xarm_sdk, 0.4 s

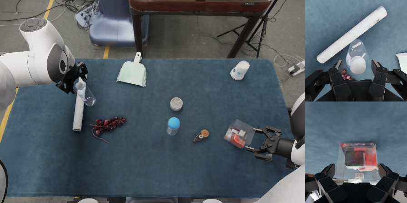R 308 -439 62, 42 64 -65, -84 54 -1, 85. L 509 306 180, -1 0 -100, 84 -54 -1, 57. Camera 123 -17 865, 41 1 -91, 1 -100 -1
right.set_servo_cartesian([307.9, -438.7, 61.7, -179.2, 49.7, -122.1])
right.set_gripper_position(850)
left.set_servo_cartesian([508.6, 305.9, 179.6, -179.6, 0.1, 57.2])
left.set_gripper_position(570)

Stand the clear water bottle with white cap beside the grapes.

right.set_servo_cartesian([296.4, -457.5, 103.5, -179.3, 48.1, -122.4])
left.set_servo_cartesian([509.6, 306.0, 180.8, -179.6, 0.1, 57.2])
left.set_gripper_position(3)
